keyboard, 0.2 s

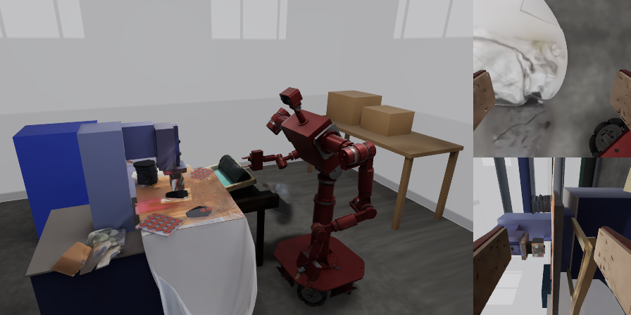R 52 783 2044, -92 0 -40, 0 100 0, 54. L 345 1184 1317, -32 94 -12, -38 -1 92, 74. Base. Head 0 29. Camera 788, 0 34 94, 100 0 0

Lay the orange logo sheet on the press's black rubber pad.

R> x1 B 10 2 0.1
